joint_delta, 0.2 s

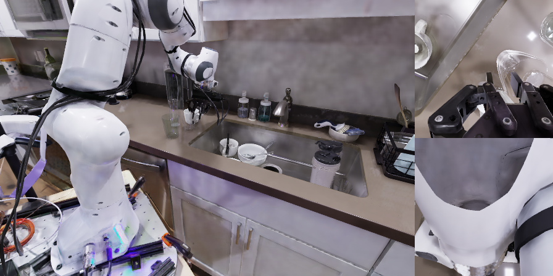R joints 15 25 16 -109 10 134 -39, 525 358 79, -12 22 -97, -88 43 20, 32. Camera -12 -485 486, 51 71 -47, 81 -59 -1

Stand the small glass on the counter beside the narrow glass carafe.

R470396508444526443478527
